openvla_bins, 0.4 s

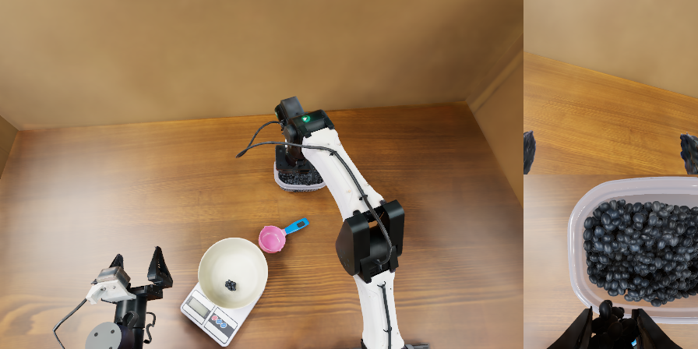R 79 -15 842, -5 32 95, 100 0 5, 21. L -268 177 667, -10 -84 54, 96 -22 -17, 88. Camera 865, -1 -47 -88

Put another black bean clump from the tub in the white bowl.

107 143 101 124 128 129 58 128 128 128 128 128 128 255
